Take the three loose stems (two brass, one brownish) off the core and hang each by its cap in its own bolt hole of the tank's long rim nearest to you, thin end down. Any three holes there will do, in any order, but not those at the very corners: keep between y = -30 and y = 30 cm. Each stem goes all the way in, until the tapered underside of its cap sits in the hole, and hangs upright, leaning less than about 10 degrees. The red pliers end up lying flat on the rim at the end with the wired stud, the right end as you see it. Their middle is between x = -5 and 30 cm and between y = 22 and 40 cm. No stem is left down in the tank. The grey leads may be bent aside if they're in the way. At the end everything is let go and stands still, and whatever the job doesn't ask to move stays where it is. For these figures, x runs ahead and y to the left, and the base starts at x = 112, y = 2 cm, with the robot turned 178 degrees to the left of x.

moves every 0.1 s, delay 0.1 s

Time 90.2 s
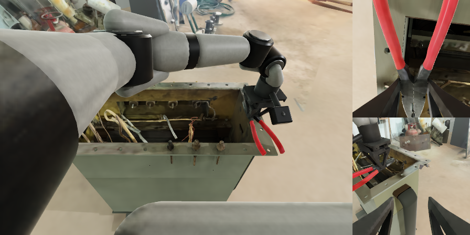C546 R624578327430517569570500571041e617513244 L563603347501600505400501491031e481532309

L514504494501506501490
L509501496501504501490
L507500498501503500490e510494498
L506502499e510494498
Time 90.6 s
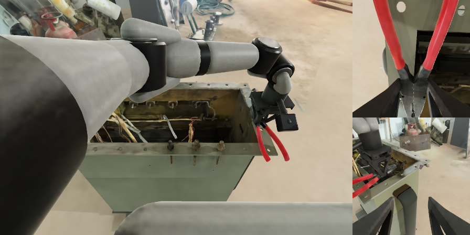C546 R624578327430517569570500571041e617513244 L568606344501600505400501497031e486534308

L505500499501503502490
L507498499501503501490
L507498499501503500490
L506500499
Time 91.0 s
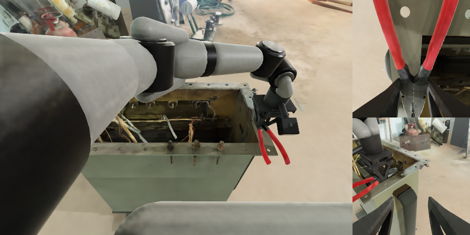C546 R624578327430517569570500571041e617513244 L570608343501600505400501500031e489534308

L505501500501502501490
L503499501
L501497501
L500496501
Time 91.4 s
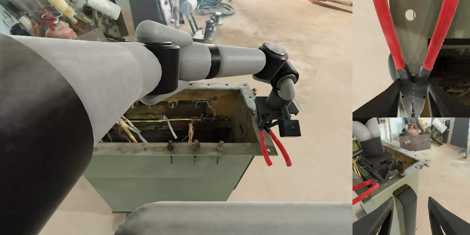C546 R624578327430517569570500571041e617513244 L571609343501600504400501502031e490535308

L499496502
L499497501
L500497501
L500497501
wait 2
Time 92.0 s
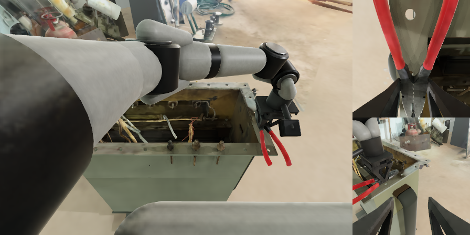C546 R624578327430517569570500571041e617513244 L571609343501600505400501502031e491535308

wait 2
L501502501
L503505502
L502507501
L501509499
L500510499
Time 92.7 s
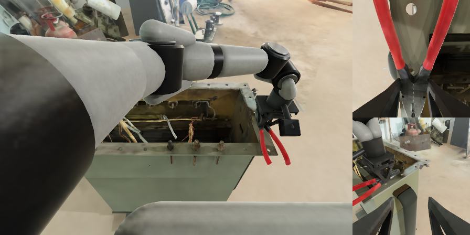C546 R624578327430517569570500571041e617513244 L572609344500600506400500502031e492535307

L500509499
L500508498
L500507498
L500507498
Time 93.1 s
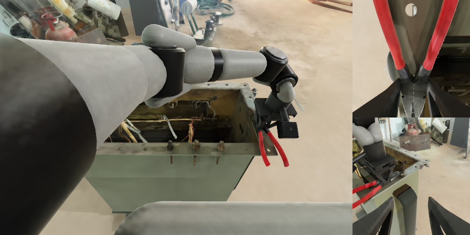C546 R624578327430517569570500571041e617513244 L572612344500600506400500503031e492536307

L500506499
L500505498500500500521
L500503498500500499521
L500503498500500499519
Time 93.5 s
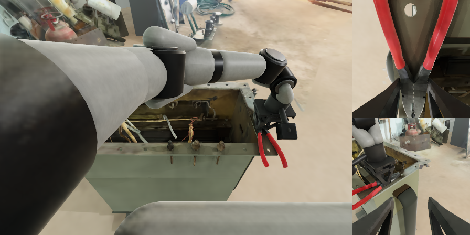C546 R624578327430517569570500571041e617513244 L572613344500600506400500503040e492537307

L499503499
L498504500
L498503500
L498502500
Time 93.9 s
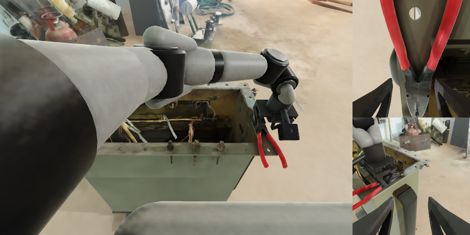C546 R624578327430517569570500571041e617513244 L573613343501600507400501503051e492537307

L498502500
hold
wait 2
L500492499
L499484500499499501500
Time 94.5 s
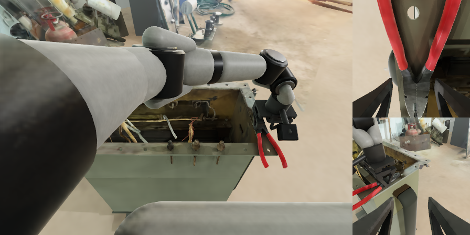C546 R624578327430517569570500571041e617513244 L572613343501600507400501503051e492536307

L496473501
L493464502
L489462502
L485463503
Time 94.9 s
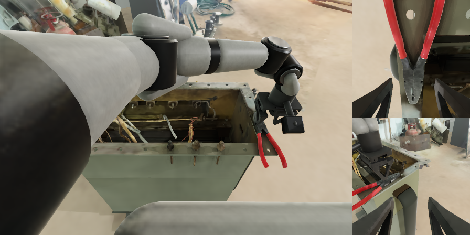C546 R624578327430517569570500571041e617513244 L571604342501600505400501503051e489532308

L484467504
L484471504
L490483502e494483497
L496491502e500488497
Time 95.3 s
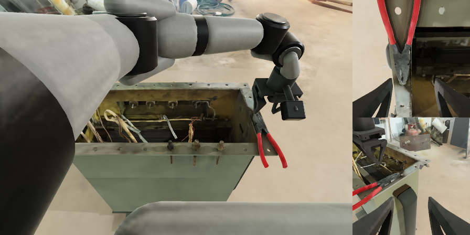C546 R624578327430517569570500571041e617513244 L565593343501600505400501502051e483526308

L499496501
L500498501
L500498501
L500498501
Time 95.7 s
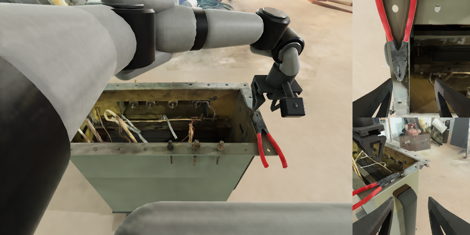C546 R624578327430517569570500571041e617513244 L564591344500600506400500501051e483523307

hold
hold
hold
hold
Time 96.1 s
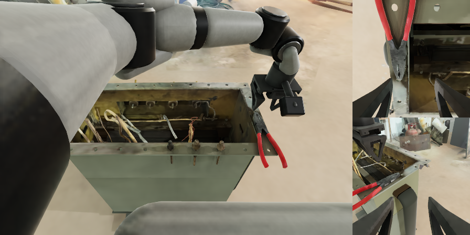C546 R624578327430517569570500571041e617513244 L564591344500600506400500502051e483523307

hold
hold
hold
hold
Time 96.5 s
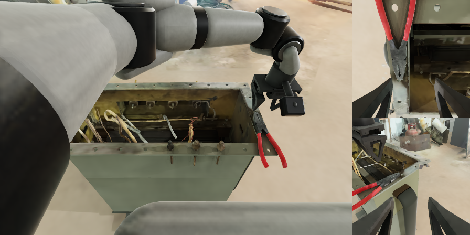C546 R624578327430517569570500571041e617513244 L564591344500600506400500502051e483523307

hold
hold
hold
hold
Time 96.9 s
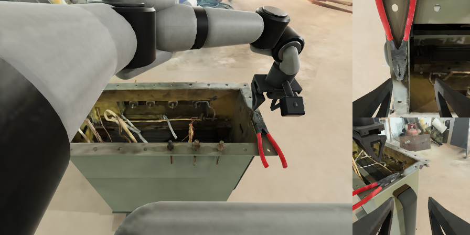C546 R624578327430517569570500571041e617513244 L564591344500600506400500502051e483523307

hold
hold
hold
hold
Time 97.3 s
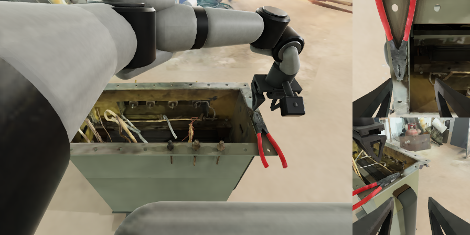C546 R624578327430517569570500571041e617513244 L564591344500600506400500502051e483523307

done
